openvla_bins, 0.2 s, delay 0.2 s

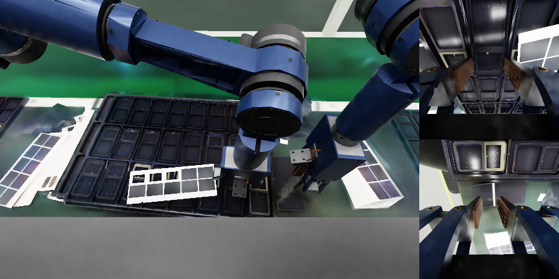R 203 90 450, 1 54 84, 10 -84 54, 25. L 65 100 500, 2 38 93, -99 -10 7, 48. Base. Head 0 57. Camera 533, -1 -55 -84

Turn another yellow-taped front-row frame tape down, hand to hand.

128 131 131 128 128 128 89 127 128 127 127 129 127 212 128 128 128 128 128
